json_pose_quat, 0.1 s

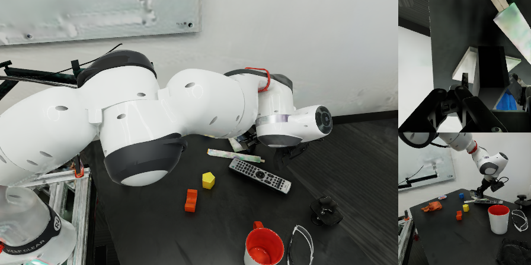R 643 234 44, -26 56 -79, -91 -42 0, 54. Camera 342 -359 784, 14 66 -74, 98 -20 0
{"arm": {"position": [0.643, 0.234, 0.044], "rotation": [0.176, -0.796, 0.509, 0.275], "gripper": 0.054}}

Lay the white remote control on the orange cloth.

{"arm": {"position": [0.644, 0.231, 0.085], "rotation": [0.176, -0.796, 0.510, 0.276]}}
